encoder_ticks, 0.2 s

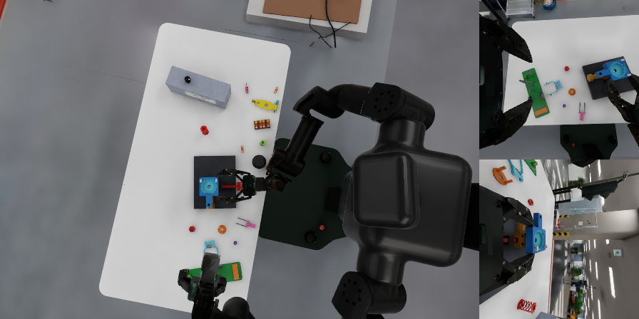R joints -30 -22 86 -91 -36 -14 -61, 461 65 87, 96 23 -15, 23 -97 -2, 72. L joints -32 74 -34 -119 -11 37 -79, 428 362 165, 15 -9 -98, -99 -1 -15, 94. Camera 368 57 1193, 2 -11 -99, -98 -22 1
1708,1793,3025,1015,1644,1885,1353,72,1686,2891,1664,691,1924,2463,1145,94

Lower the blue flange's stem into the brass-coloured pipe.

1708,1793,3025,1015,1644,1885,1354,30,1686,2891,1664,691,1924,2463,1145,94
